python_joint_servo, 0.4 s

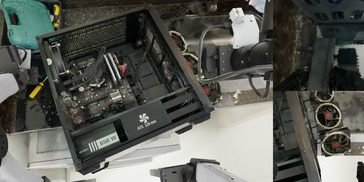R joints -13 76 100 -85 -5 -11, 271 -273 317, 48 -1 -88, -1 -100 0, 94. L joints 10 114 64 -4 -10 16, 456 342 20, 54 26 -80, 3 -96 -29, 38. Camera 54 -1 725, 37 -11 -92, -14 -99 7
right.servo_j([-0.224, 1.334, 1.741, -1.487, -0.091, -0.194])
right.gripper.move(0.094)
left.servo_j([0.180, 1.982, 1.110, -0.075, -0.173, 0.286])
left.gripper.move(0.038)

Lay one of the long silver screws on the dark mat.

left.servo_j([0.194, 1.728, 1.260, -0.514, -0.034, 0.475])
left.gripper.move(0.021)
